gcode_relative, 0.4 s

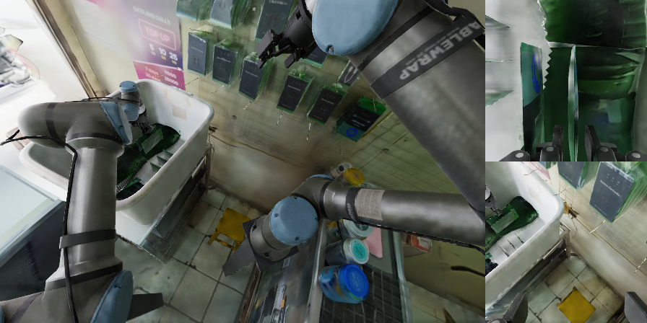R 370 -353 435, 48 3 -88, 2 -100 -2, 88. L 825 71 -208, -1 0 -100, 72 70 -1, 24. Camera -59 -40 663, 49 -36 -80, -37 -91 19

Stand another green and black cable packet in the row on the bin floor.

T2 G91 G1 X0.6 Y0.3 Z-3.4 A0.0 B0.0 C0.0 S23.8
